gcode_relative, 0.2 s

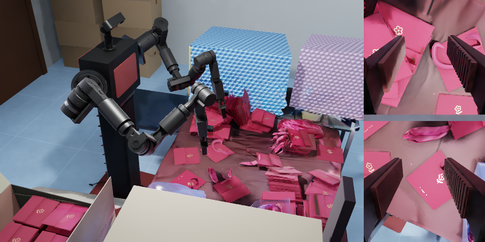R 504 -187 210, 5 17 -98, 45 -88 -13, 46. L 502 184 180, 21 6 -98, 53 -84 6, 49. Camera 866 -1473 1280, -28 77 -56, 94 34 0

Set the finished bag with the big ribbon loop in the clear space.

T1 G91 G1 X1.0 Y6.8 Z-2.7 A-0.1 B-0.1 C0.5 S48.5
T2 G91 G1 X-3.3 Y-9.3 Z-4.9 A0.1 B0.3 C-1.6 S50.5
